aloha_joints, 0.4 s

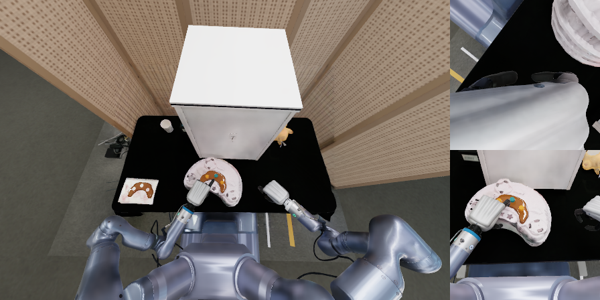R joints 35 -63 -19 -101 -94 68 -16, 271 -249 141, -12 23 -97, 78 63 6, 20, tips 6 101 107, -7 122 137, -14 88 86, -30 82 72, -47 87 66. L joints -32 -107 8 -104 76 87 60, 305 47 156, 26 -38 -89, 85 -35 40, 66, tips -14 97 127, -8 150 141, 8 84 88, 24 83 75, 41 91 65. Camera 222 -24 901, 37 -1 -93, 0 -100 2
[-0.550, -1.863, 0.143, -1.817, 1.324, 1.520, 1.040, 0.71, -0.014, 0.097, 0.127, -0.008, 0.150, 0.141, 0.008, 0.084, 0.088, 0.024, 0.083, 0.075, 0.041, 0.091, 0.065, 0.608, -1.107, -0.336, -1.761, -1.649, 1.189, -0.272, 0.21, 0.006, 0.101, 0.107, -0.007, 0.122, 0.137, -0.014, 0.088, 0.086, -0.030, 0.082, 0.072, -0.047, 0.087, 0.066]

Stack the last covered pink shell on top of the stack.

[-0.545, -1.878, 0.147, -1.780, 1.340, 1.521, 1.013, 0.24, -0.014, 0.096, 0.128, -0.008, 0.150, 0.141, 0.008, 0.084, 0.088, 0.024, 0.083, 0.075, 0.041, 0.091, 0.065, 0.608, -1.107, -0.336, -1.761, -1.649, 1.189, -0.272, 0.20, 0.006, 0.101, 0.107, -0.007, 0.123, 0.137, -0.014, 0.088, 0.086, -0.030, 0.082, 0.072, -0.047, 0.087, 0.067]
